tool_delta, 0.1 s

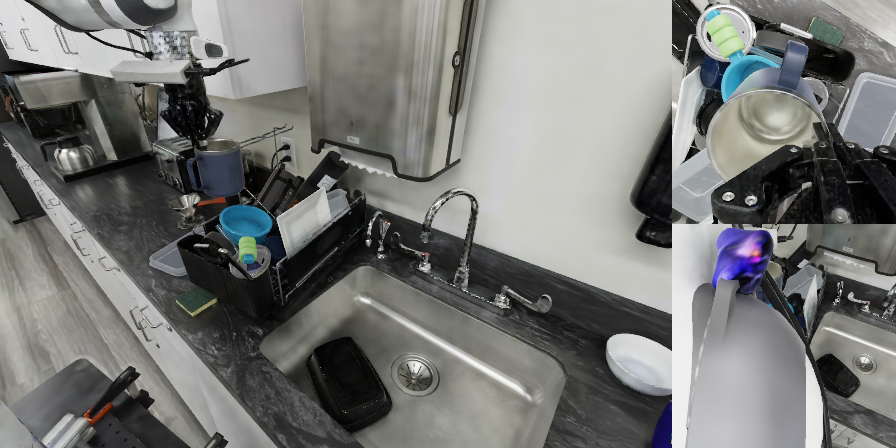R -291 214 675, -1 100 0, -97 -1 25, 5. Camera 740, -2 51 86, 100 3 0

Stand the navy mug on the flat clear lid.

R471584508500498497495
